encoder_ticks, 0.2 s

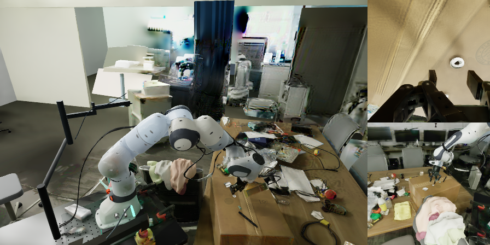R joints -44 46 24 -101 9 138 -116, 611 -173 292, 6 38 -92, -99 12 -1, 46. Camera -205 -900 1215, 48 78 -41, 85 -52 0
1552,2575,2315,902,2145,3623,732,46

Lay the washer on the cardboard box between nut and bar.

1510,2466,2346,855,2169,3543,733,80
